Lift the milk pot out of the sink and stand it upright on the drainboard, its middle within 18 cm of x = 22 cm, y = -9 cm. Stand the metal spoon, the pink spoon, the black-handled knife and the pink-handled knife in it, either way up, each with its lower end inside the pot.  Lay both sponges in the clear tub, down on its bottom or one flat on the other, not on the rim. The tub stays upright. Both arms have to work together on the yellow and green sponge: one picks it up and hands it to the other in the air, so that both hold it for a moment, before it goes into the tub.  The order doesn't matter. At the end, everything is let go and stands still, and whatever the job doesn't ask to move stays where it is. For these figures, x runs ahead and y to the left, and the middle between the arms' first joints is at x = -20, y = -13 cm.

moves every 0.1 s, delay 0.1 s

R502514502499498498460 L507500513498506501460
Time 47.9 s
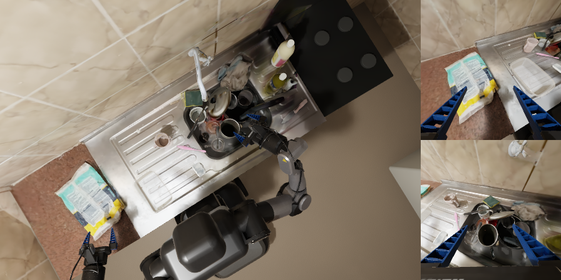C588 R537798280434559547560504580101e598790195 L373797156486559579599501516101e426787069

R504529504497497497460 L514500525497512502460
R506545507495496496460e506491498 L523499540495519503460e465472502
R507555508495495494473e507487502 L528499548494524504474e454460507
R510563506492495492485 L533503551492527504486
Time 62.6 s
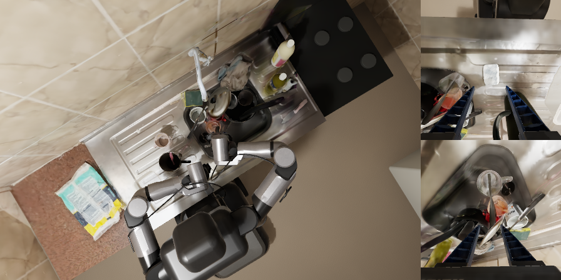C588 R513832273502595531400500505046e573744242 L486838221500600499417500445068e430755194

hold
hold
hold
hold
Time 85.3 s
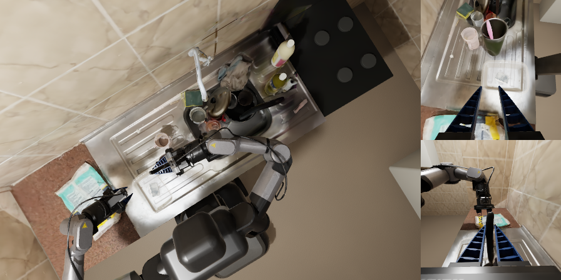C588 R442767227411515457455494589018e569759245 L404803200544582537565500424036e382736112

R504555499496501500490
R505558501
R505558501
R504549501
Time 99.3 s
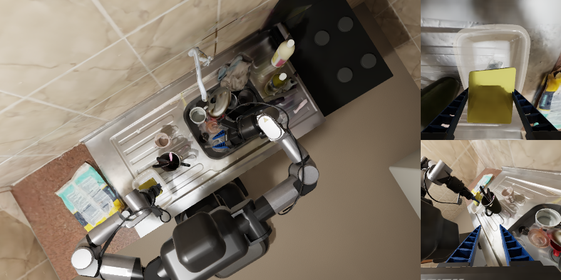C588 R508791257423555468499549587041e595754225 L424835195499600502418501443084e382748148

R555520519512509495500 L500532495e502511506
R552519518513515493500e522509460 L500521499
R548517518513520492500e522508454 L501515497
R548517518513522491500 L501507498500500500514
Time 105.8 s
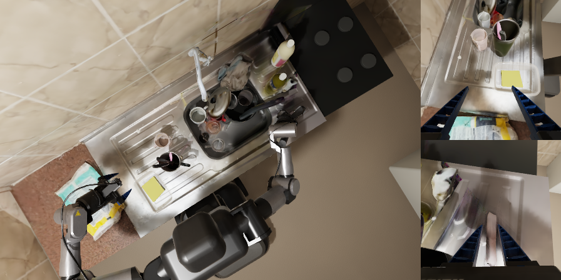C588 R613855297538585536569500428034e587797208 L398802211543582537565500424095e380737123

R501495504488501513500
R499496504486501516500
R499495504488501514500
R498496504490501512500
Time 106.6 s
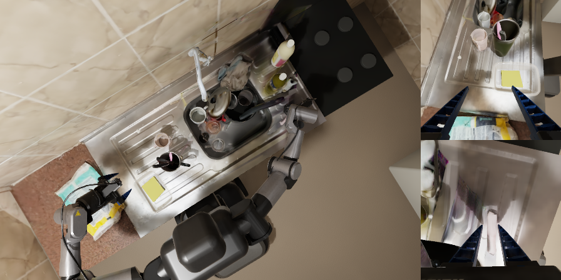C588 R613854297512599512569500428034e584781229 L398802211543582537565500424095e380737123

hold
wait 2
R501501499
R501502499
R501502499500501500500
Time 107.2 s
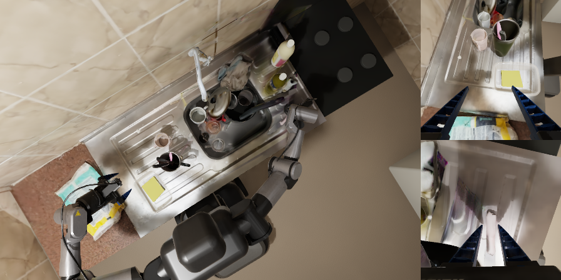C588 R613855297512598512569500427034e584780229 L398802211543582537565500424095e380737123

R501503500
R501502500500501500466
R499500501500501500466
R499500501500500500480
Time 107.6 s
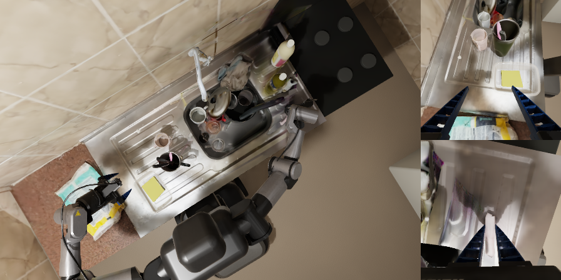C588 R614855297513599512568500426021e584780229 L398802211543582537565500424095e380737123

R499500501500500500480e503497498
R499500501500500500480e504497498
R502494498
R500488499
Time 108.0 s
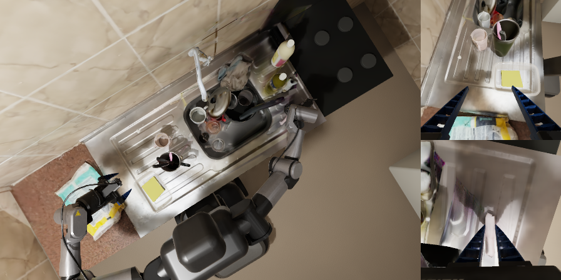C588 R613855297513599511568500426020e584779229 L398802211543582537565500424095e380737123

R500477501
R499471502
R500470503
R499473502e513479496
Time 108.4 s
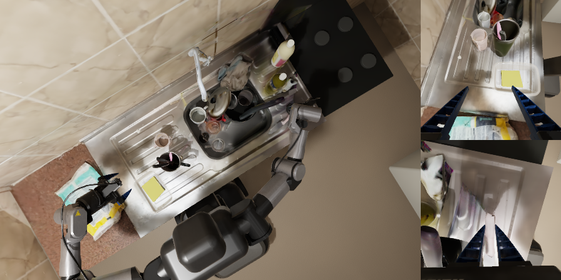C588 R614846296513599511567499426020e587776228 L398802211543582537565500424095e380737123

R499484501e511484496
R504496497
R499502498
R498501499
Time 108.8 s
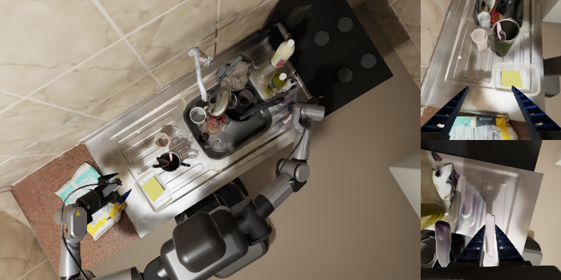C588 R614840297513598512568500426020e590772227 L398802211543582537565500424095e380737123

hold
hold
hold
hold
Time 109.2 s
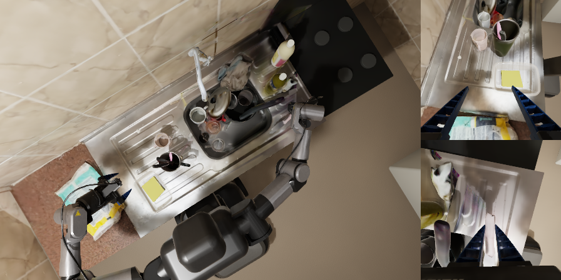C588 R614840297513599512568500426020e590772227 L398802211543582537565500424095e380737123

hold
hold
R489495499505495501490
R478490498510490502490
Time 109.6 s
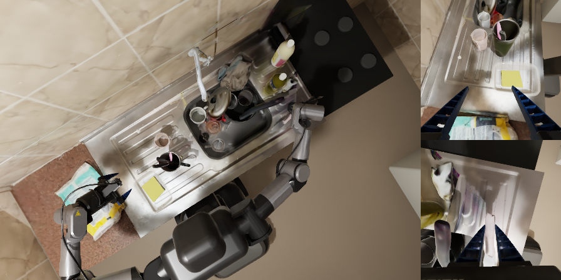C588 R613840297513599512568500426020e590772227 L398802211543582537565500424095e380737123

R470486492515485502490
R463482491518482503490e530504443
R458479489520480503490e525502442
R457479487521479502490
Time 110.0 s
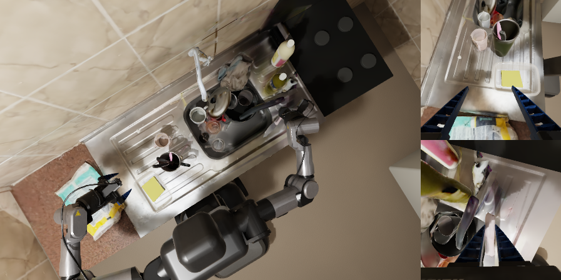C588 R597832296501592539583521448020e601777207 L398802211543582537565500424095e380737123

R454479487522480504490
R452476489522480505490e499521453
R452475490522479505490e495519459
R454475490521480504490
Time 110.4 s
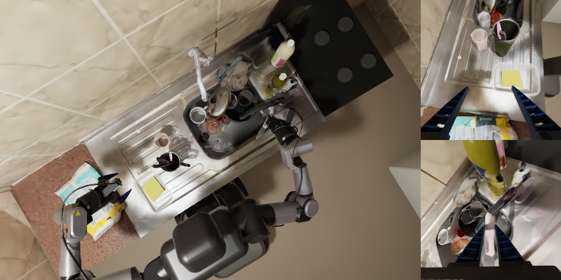C588 R579823293482577562592536482020e603783189 L398802211543582537565500424095e380737123

R454472487518481505490
R454468486516481505490
R456462483512481503490
R457459480509482503490
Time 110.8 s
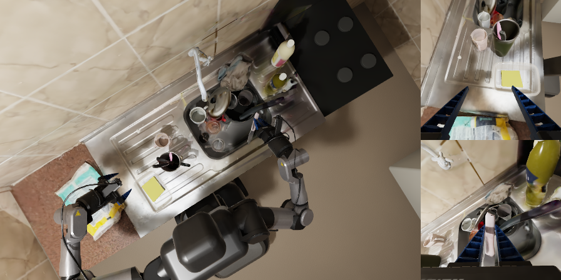C588 R558811288457556571589541521020e600790177 L398802211543582537565500424095e380737123

R457455480508481502490
R457454479507481502490
R457452479507481502490
R457452479507481501490
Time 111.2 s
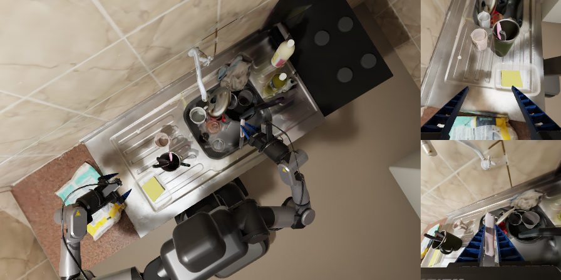C588 R537791277433545559574541553020e601787181 L398802211543582537565500424095e380737123

R456452479507481501490
R455452478507481502490
R455454478507481503490
R455456478508481503490
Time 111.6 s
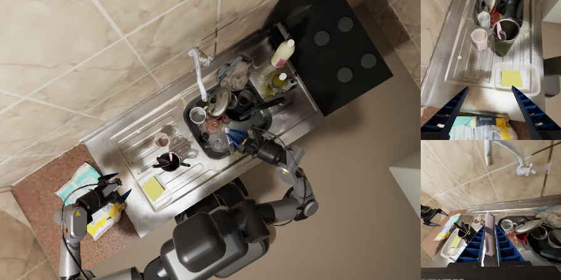C588 R518772267418539541555538574020e603782194 L398802211543582537565500424095e380737123

R452467478509482505490
R448476478510483508490
R443492476511483512490
R440502475512484515490
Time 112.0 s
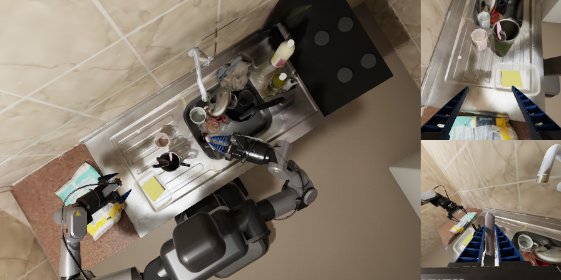C588 R497760258406525523530530591020e599781206 L398802211543582537565500424095e380737123

R438510474511484516490
R437511473511484517490
R438512474510484517490
R441512476510485516490
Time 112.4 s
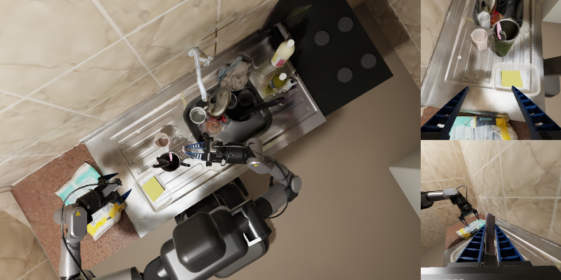C588 R472764248400501503503515599020e586797210 L398802211543582537565500424095e380737123

R452519482508488513490
R463527486505490510490
R479537492502494506490
R490545497500497503490
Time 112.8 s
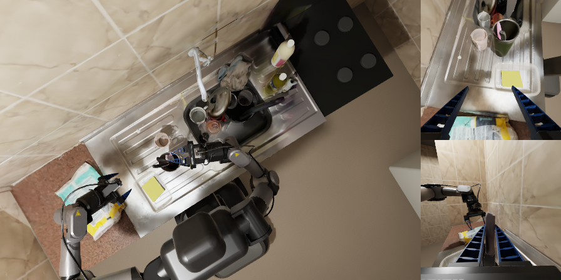C588 R454774241402485486486501599020e567812209 L398802211543582537565500424095e380737123

R498551501
R500553501
R501548501
R501543501
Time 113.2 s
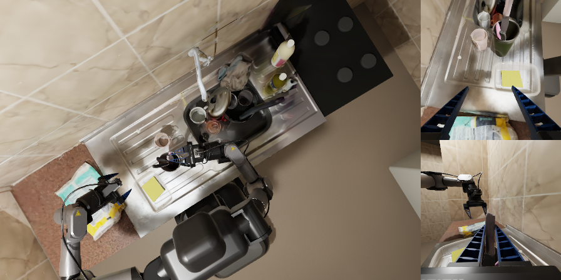C588 R453792240403483484484500599020e561817201 L398802211543582537565500424095e380737123

R501533501
R500526501
R500517501
R500511500
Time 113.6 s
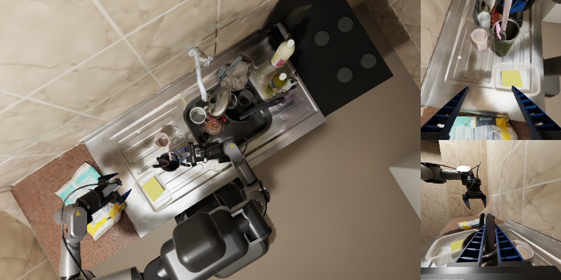C588 R454807241403483484484501599020e558819196 L398802211543582537565500424095e380737123

R500505500499500500517
R500502500499500500517e504499502
R500500500500500501513e504498502
hold
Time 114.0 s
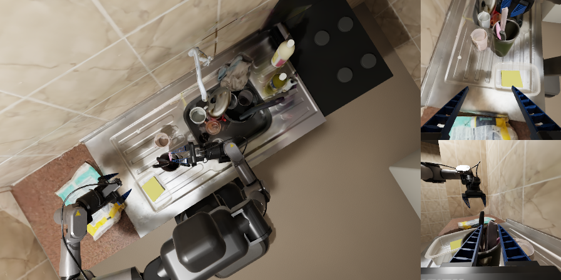C588 R454809241403482485484502599035e558819196 L398802211543582537565500424095e380737123

hold
hold
hold
R512497502
R525494504
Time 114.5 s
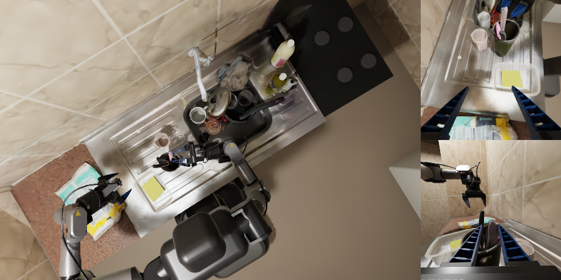C588 R454809241403482484484502599036e559819196 L398802211543582537565500424095e380737123

R537490507
R542489507
R539490506
R533491505
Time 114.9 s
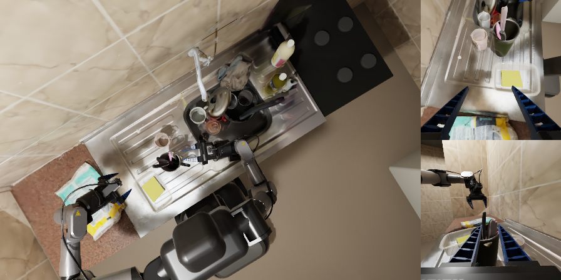C588 R467806243403482484484502599036e566816196 L398802211543582537565500424095e380737123

R517495503
R505499501
hold
hold
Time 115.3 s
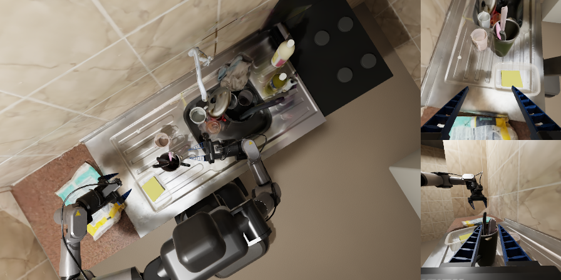C588 R475804244403482485484502599036e571815195 L398802211543582537565500424095e380737123

hold
hold
hold
hold
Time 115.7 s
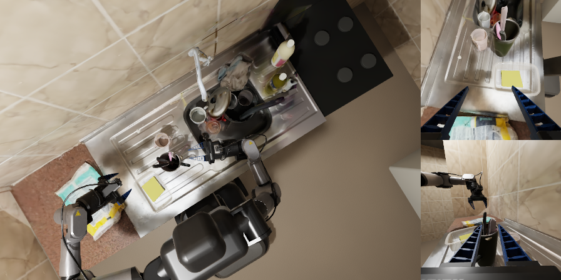C588 R475804244403482485484502599036e571815195 L398802211543582537565500424095e380737123

hold
hold
hold
hold
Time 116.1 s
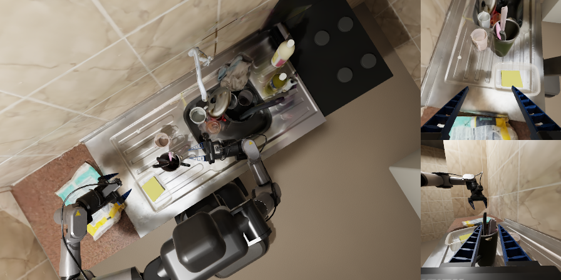C588 R475804244403482485484502599036e571815195 L398802211543582537565500424095e380737123

hold
hold
hold
hold
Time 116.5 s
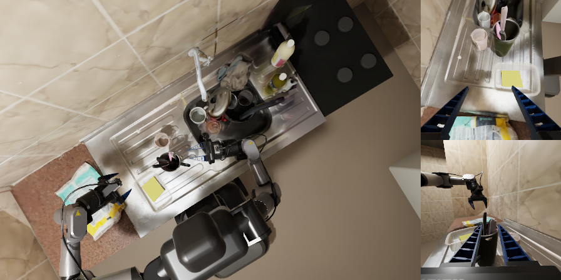C588 R475804244403482485484502599036e571815195 L398802211543582537565500424095e380737123

done
